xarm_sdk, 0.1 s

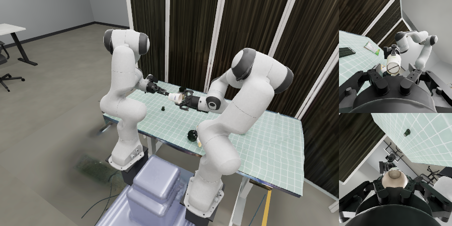R 374 122 224, -5 99 -9, -72 -10 -69, 64. L 380 206 236, -2 -100 0, -70 1 72, 85. Camera -523 -323 910, 67 38 -63, 50 -87 0
right.set_servo_cartesian([374.1, 122.1, 223.9, -97.1, 45.9, -1.9])
right.set_gripper_position(639)
left.set_servo_cartesian([380.2, 206.1, 236.4, 89.9, -44.1, -0.9])
left.set_gripper_position(849)

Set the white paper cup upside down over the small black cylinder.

right.set_servo_cartesian([387.9, 125.6, 233.8, -90.0, 45.3, 1.1])
right.set_gripper_position(640)
left.set_servo_cartesian([386.7, 191.3, 234.9, 89.9, -44.7, 1.1])
